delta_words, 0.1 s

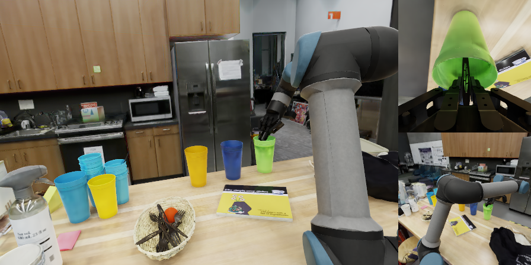R 251 273 925, -52 79 -31, 51 0 -86, 11. Camera 433, -2 25 97, 100 8 0

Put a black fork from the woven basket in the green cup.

R right 1 down 3 tipaway 0 close 11
